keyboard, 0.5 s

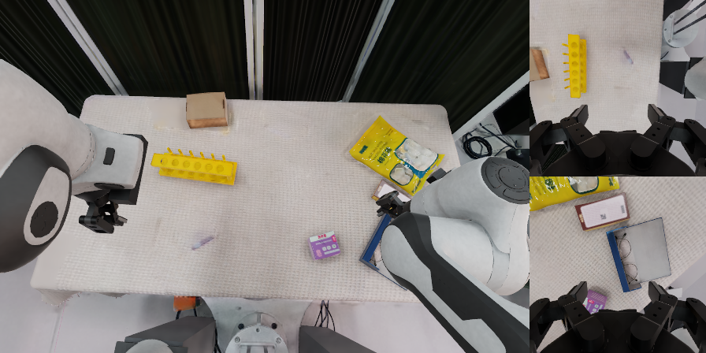R 312 683 135, -1 100 1, 66 1 -75, 85. L -233 523 160, 1 100 3, -6 4 -100, 85. Camera 834, 2 94 35, 100 -2 0

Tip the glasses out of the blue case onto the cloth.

R> d2 f23 w2 q7
